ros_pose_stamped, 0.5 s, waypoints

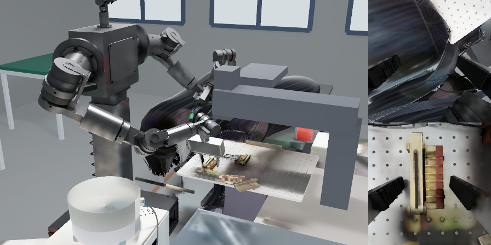R 434 86 20, 4 42 -91, 99 -10 0, 75. L 419 537 183, 0 0 -100, -69 -72 0, 96. Camera 933 -1679 899, -32 88 -34, 94 34 0
right_pose: {position: {x: 0.4342, y: 0.0864, z: 0.0197}, orientation: {x: -0.725, y: -0.654, z: -0.159, w: 0.146}}
right_gripper: {position: 0.0747}
left_pose: {position: {x: 0.4192, y: 0.5367, z: 0.1830}, orientation: {x: -0.928, y: 0.372, z: 0.002, w: 0.002}}
left_gripper: {position: 0.0959}

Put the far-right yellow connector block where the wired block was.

right_pose: {position: {x: 0.4529, y: 0.0682, z: 0.0660}, orientation: {x: -0.787, y: -0.585, z: -0.149, w: 0.129}}
right_gripper: {position: 0.0744}
